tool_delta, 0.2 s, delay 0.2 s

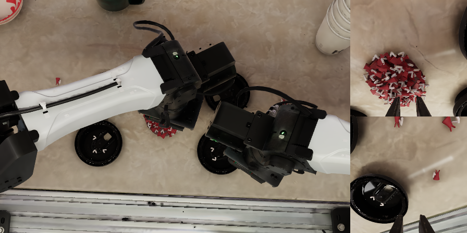R 143 803 119, -6 100 2, 83 6 -55, 20. L 3 824 207, -1 100 -1, 95 0 -31, 21. Camera 860, 1 97 24, 100 -1 0

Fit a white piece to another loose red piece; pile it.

L500499474499501501501
